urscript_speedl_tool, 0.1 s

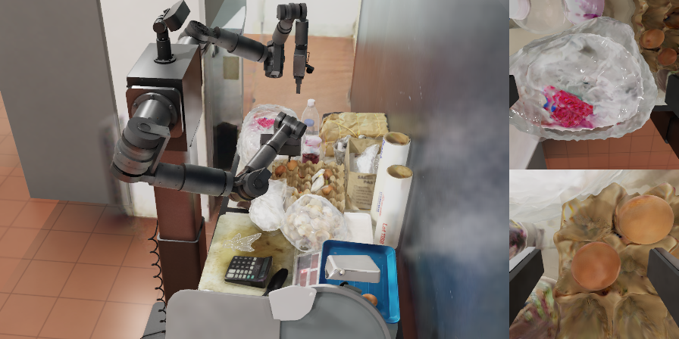R 103 1203 1833, 5 86 50, 99 0 -10, 57. L 176 977 2016, 0 100 -2, -14 -2 -99, 80. Camera 1348, 0 56 83, 100 0 0

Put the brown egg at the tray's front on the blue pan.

speedl(in_tool([-0.082, 0.001, 0.147, 0.01, -0.03, 0.01]), a=5) # right
rq_move(74) # right
speedl(in_tool([0.000, 0.000, 0.000, 0.00, 0.00, 0.00]), a=5) # left
rq_move(0) # left
